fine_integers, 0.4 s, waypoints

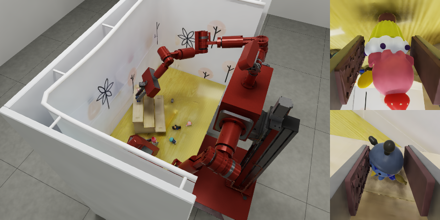R 558 72 212, 48 39 -79, 63 -78 0, 28. L 386 220 37, -11 -69 -72, 99 -17 0, 39. Camera 35 825 1302, 25 -54 -80, -91 -42 0
55788,7202,21218,-26192,-9226,-9027,2815,38650,22048,3651,19373,16312,-7798,3922

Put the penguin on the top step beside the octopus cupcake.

55850,7299,20191,-26202,-9216,-9159,2088,38898,21890,8294,19335,16371,-7642,2820
